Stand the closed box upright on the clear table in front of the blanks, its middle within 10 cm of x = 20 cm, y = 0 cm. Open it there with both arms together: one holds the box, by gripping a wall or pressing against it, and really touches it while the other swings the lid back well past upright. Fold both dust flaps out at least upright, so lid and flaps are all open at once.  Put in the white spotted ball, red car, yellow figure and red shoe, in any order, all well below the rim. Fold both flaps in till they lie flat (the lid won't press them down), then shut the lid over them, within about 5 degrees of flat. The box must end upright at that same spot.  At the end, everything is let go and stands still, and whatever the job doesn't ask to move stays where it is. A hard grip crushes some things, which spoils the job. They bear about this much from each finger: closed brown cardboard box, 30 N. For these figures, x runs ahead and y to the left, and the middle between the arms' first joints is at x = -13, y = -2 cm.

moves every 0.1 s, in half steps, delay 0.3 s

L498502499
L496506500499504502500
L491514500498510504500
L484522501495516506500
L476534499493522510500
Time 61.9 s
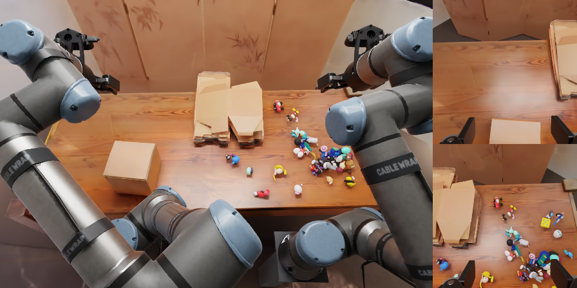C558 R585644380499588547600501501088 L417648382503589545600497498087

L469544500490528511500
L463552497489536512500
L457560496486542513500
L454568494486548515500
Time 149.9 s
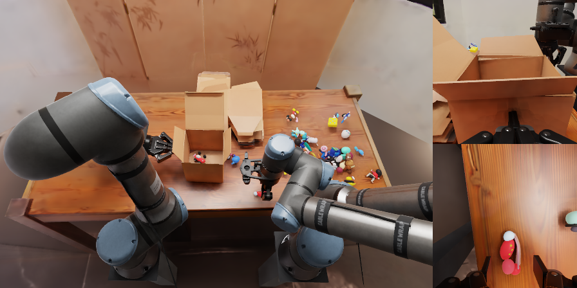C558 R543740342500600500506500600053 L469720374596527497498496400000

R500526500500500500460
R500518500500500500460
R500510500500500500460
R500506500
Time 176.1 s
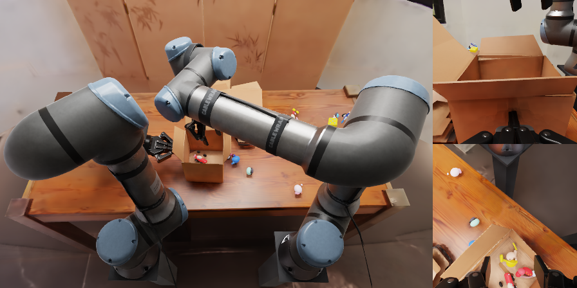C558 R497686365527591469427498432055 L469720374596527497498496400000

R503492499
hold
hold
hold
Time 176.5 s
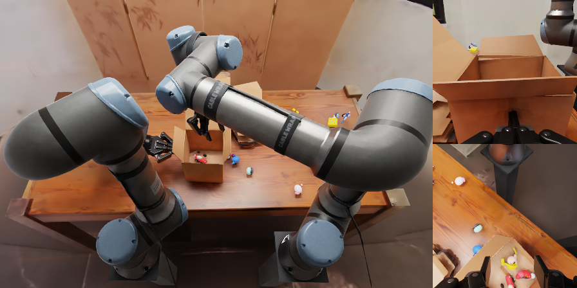C558 R499679364527591469427498432055 L469720374596527497498496400000

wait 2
R503504504500502500500
R506508510503508499500
R513512522505518498500
R521520538508530497500
R531526554512542495500
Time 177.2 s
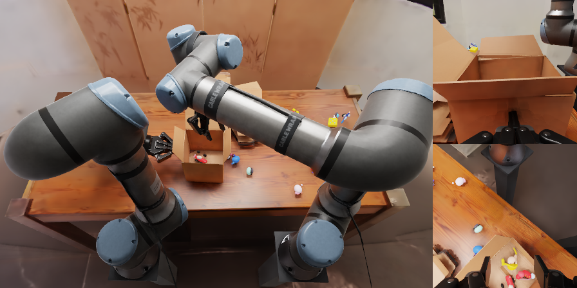C558 R499679364527591469427498432055 L469720374596527497498496400000

R543532569514554494500
R556540584516568490500
R572546597519580489500
R586550609520590488500
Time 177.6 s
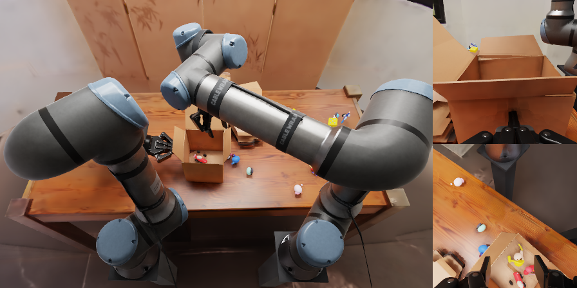C558 R502680368524592469420501440055 L469720374596527497498496400000

R602556617521600486500
R619560623523608485500
R635564627524616483500
R651566626522624482500
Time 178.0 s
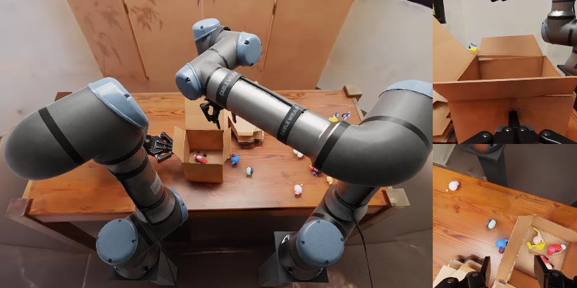C558 R510685380518593470406508468055 L469720374596527497498496400000

R668568624522630482500
R684570618522636482500
R700570610521638481500
R713572602521642481500
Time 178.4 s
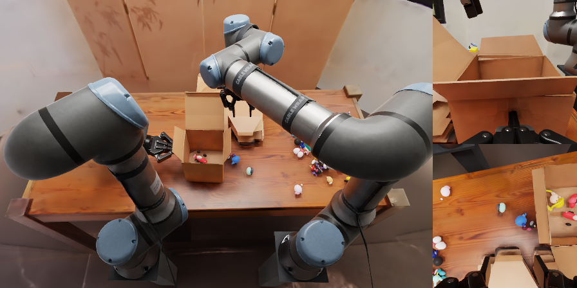C558 R525692395511595472403516516055 L469720374596527497498496400000

R724570589519644480500
R733570576518644482500
R740568562518644482500
R744568545517642484500
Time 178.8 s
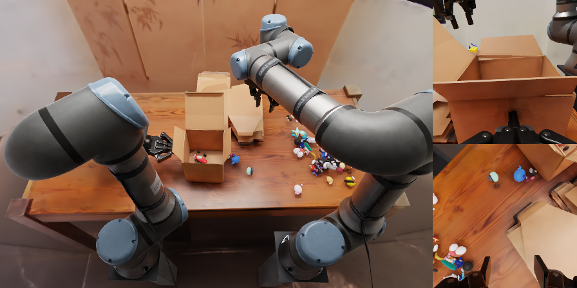C558 R548700409503597477429518568055 L469720374596527497498496400000

R743564529514640485500
R740562514514636487500
R733558502513632488500
R724556488513626488500
